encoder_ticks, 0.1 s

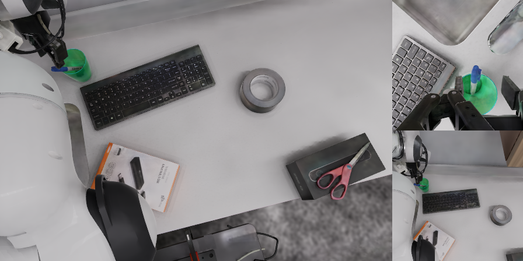R joints 1 45 8 -57 4 95 56, 726 104 145, -14 16 -98, 76 64 0, 49. Camera 294 -150 758, 25 -7 -97, -26 -97 0
2054,2556,2135,1403,2093,3129,2682,49

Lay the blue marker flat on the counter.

2054,2555,2136,1390,2091,3137,2663,50
